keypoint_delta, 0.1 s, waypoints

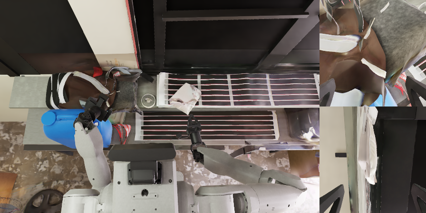R 174 1246 363, -20 1 98, 0 -100 1, 89. L -298 1134 404, 21 74 64, 81 23 -53, 88. Camera 1580, 0 94 33, 100 0 0

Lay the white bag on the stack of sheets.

R500492493502505500502496501 L500500500504501497496499502
